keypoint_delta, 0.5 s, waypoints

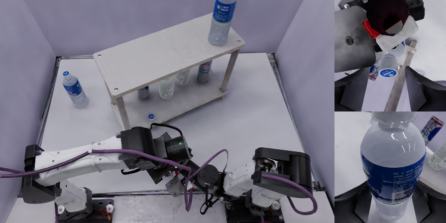R 0 806 343, -77 -4 64, 59 -42 69, 57. L -23 701 303, 20 92 35, -77 37 -52, 56. Camera 942, 0 85 53, 100 0 0

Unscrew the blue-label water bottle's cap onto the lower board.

R500500500524483528476517472 L495502501506498503498501498
